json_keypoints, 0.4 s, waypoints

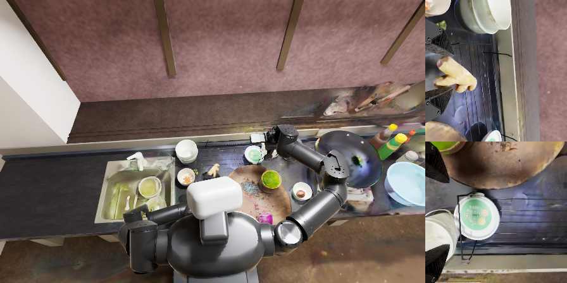R 557 -321 201, 26 10 -96, 96 0 26, 92. L 467 -13 116, 89 -17 -43, -19 -98 -1, 49. Camera -147 8 1353, 56 -3 -83, -7 -100 -1
{"right": {"points": [525.6, -334.0, 316.5, 503.0, -321.2, 186.5, 611.4, -321.7, 216.3]}, "left": {"points": [360.7, 8.3, 167.7, 460.6, -46.2, 116.3, 473.9, 21.1, 116.7]}}

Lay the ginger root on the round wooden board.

{"right": {"points": [525.7, -334.2, 316.5, 503.2, -321.2, 186.6, 611.4, -321.7, 216.2]}, "left": {"points": [316.8, -82.9, 170.3, 393.8, -165.0, 119.9, 424.2, -116.3, 119.6]}}
